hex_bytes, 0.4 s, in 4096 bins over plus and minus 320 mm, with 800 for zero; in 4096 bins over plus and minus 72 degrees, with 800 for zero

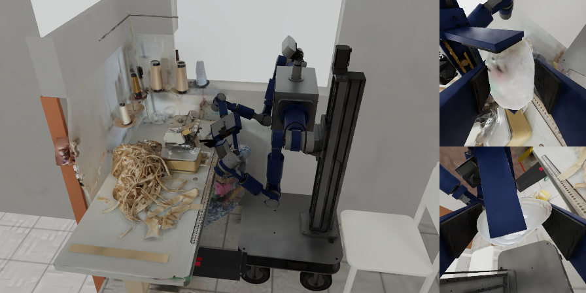R 48 1051 1508, 13 45 -88, -77 61 20, 67. L 54 1056 1510, 18 33 93, 38 85 -37, 43. Camera 1232, 0 56 83, 100 0 0

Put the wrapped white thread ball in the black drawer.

8048077FB80780A7FD9E17FB8078007FA7FC806FFF
